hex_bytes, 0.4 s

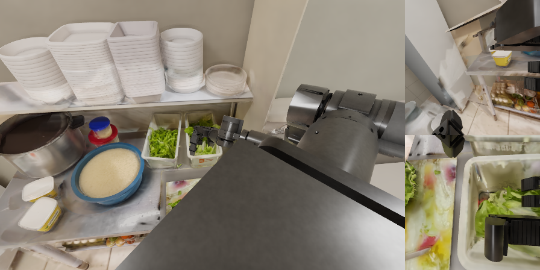R -19 761 622, -40 82 -42, -30 -55 -78, 118, tips -60 -31 151, -98 -163 147, -75 -185 143, -5 -90 64. L -586 700 -76, -83 50 26, 35 11 93, 129, tips -62 47 147, -94 192 126, -74 219 119, -11 105 32. Base. Head -48 48. Camera 893, 1 73 68, 100 -1 0

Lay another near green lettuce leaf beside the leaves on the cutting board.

7808147A98598B085B081800800800800800800800800800800800800800800800800800800000800800800800800800800800800800800800800800800800800
